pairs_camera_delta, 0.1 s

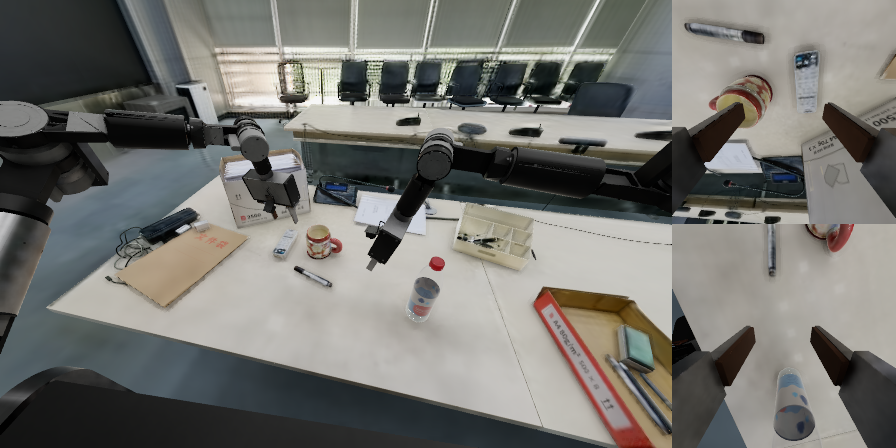R 102 91 597, -23 66 71, 48 -56 67, 50. L -164 -21 736, 14 67 73, -92 -19 34, 71. Base. Head 7 40. Camera 627, 0 -77 -64

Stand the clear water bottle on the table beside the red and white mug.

R: position x=+37 y=-10 z=-27 rotation rx=-2.1 ry=+2.4 rz=-2.9 grip=+1 | L: position x=+12 y=-5 z=-32 rotation rx=+4.5 ry=+5.9 rz=+0.1 grip=+1 | base forward=+0 left=+0 turn_left=+0.0
